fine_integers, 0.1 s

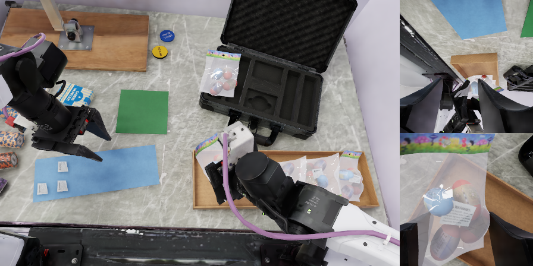R 189 -111 93, 63 40 -67, 54 -84 -1, 69. L 221 166 151, -13 -31 -94, 96 -26 -5, 46. Camera 13 4 707, 41 -9 -91, 0 -100 9
18851,-11135,9274,-25673,-7463,-11430,6868,22145,16644,15071,23287,18003,-4461,4608

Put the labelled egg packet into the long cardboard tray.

18759,-14789,8886,-27571,-4005,-12298,6178,21945,19871,13984,22913,19200,-3357,4686
